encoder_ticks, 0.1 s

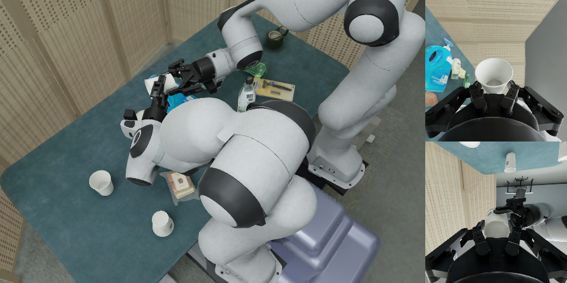R joints -14 -1 32 -146 120 110 -15, 471 86 315, 31 95 -1, -95 31 0, 57. L joints -7 -15 12 -160 -116 109 16, 470 101 320, 60 -80 1, 0 1 100, 64. Camera -111 491 1121, 35 -38 -86, -72 -70 1
1887,2035,2408,392,3413,3297,1882,57,1973,1882,2186,222,725,3287,2231,64

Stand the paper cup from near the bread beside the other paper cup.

1886,2033,2408,388,3412,3295,1882,58,1975,1888,2185,225,724,3289,2237,64
